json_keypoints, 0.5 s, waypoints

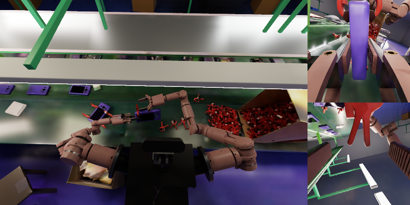R 371 154 287, -20 96 -21, -97 -17 19, 80. L 329 176 166, 17 -99 0, -93 -16 32, 22. Camera -129 31 1253, 48 1 -88, 3 -100 0
{"right": {"points": [395.8, 39.0, 311.9, 419.9, 162.1, 277.6, 322.8, 145.6, 296.6]}, "left": {"points": [308.2, 294.0, 165.2, 309.3, 172.4, 172.2, 348.4, 179.2, 158.9]}}

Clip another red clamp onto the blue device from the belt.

{"right": {"points": [353.5, -33.5, 320.2, 373.2, 86.0, 272.6, 275.2, 61.9, 278.8]}, "left": {"points": [308.2, 294.1, 165.1, 319.5, 174.2, 168.6, 338.2, 177.5, 162.2]}}
